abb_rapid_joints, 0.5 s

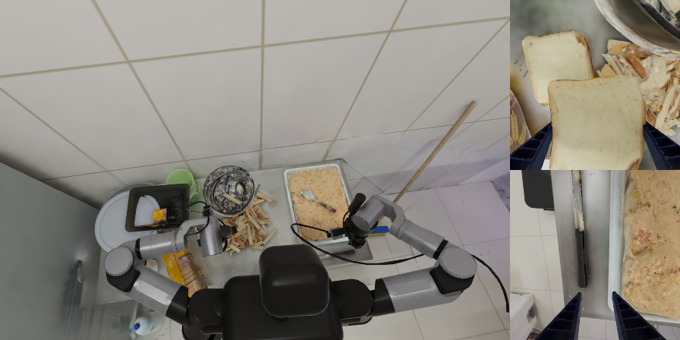R joints -86 -106 89 -128 -103 74 -145, 216 -343 112, -18 7 -98, 98 7 -17, 34. L joints -71 82 -54 -144 83 88 -9, 270 202 141, 22 3 -98, 28 -96 3, 91. Camera 56 55 1244, 42 -2 -91, -8 -100 -1
T_ROB_R: MoveAbsJ [-86.2,-105.7,88.5,-127.8,-103.5,74.0,-144.8], vmax, fine, tool0;
T_ROB_R: g_MoveTo 33.8;
T_ROB_L: MoveAbsJ [-71.0,81.7,-54.2,-144.0,83.4,87.6,-9.5], vmax, fine, tool0;
T_ROB_L: g_MoveTo 91.2;

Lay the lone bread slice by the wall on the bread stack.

T_ROB_R: g_MoveTo 34.4;
T_ROB_L: MoveAbsJ [-66.8,86.8,-71.1,-139.9,62.2,75.9,-9.8], vmax, fine, tool0;
T_ROB_L: g_MoveTo 90.6;
